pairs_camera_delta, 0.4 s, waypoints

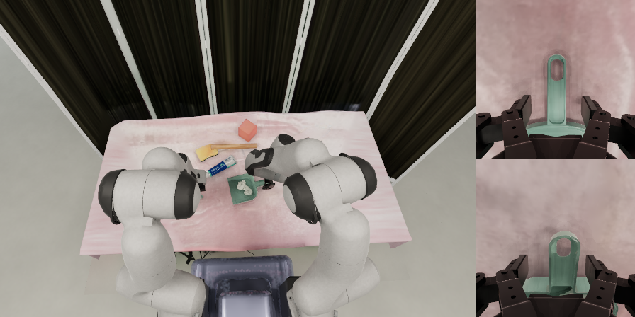R 118 106 1293, -20 54 82, 21 84 -50, 58. L -219 175 1271, 0 52 85, 13 85 -52, 51. Camera 1200, 0 -52 -85

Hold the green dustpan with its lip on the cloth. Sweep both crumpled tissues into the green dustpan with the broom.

R: position x=-9 y=-36 z=-73 rotation rx=-0.7 ry=+0.1 rz=-0.1 grip=+27 | L: position x=+1 y=-45 z=-78 rotation rx=-0.1 ry=+0.2 rz=-0.2 grip=+34
